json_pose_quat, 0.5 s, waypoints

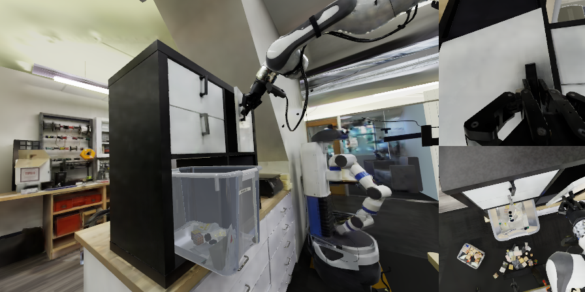R 704 -202 593, 70 -15 -70, 21 98 -1, 19. Camera 382 513 379, 56 -82 7, -82 -57 -6
{"arm": {"position": [0.704, -0.202, 0.593], "rotation": [0.386, 0.095, 0.917, -0.044], "gripper": 0.019}}

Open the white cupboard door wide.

{"arm": {"position": [0.613, -0.231, 0.590], "rotation": [0.348, 0.004, 0.937, -0.007], "gripper": 0.000}}
